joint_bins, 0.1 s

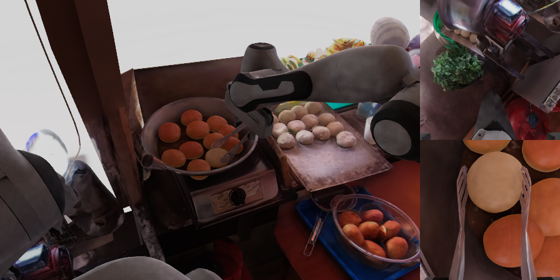R joints 35 26 -11 -98 14 124 -48, 591 -1 232, -4 11 -99, 94 35 0, 55. L joints 32 -59 15 -153 13 95 35, 154 512 408, 0 -1 -100, 75 -66 0, 78. Camera -242 279 983, 72 -15 -67, -20 -98 0

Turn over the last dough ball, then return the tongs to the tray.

128 128 128 127 128 129 129 177 128 128 128 128 128 128 128 255
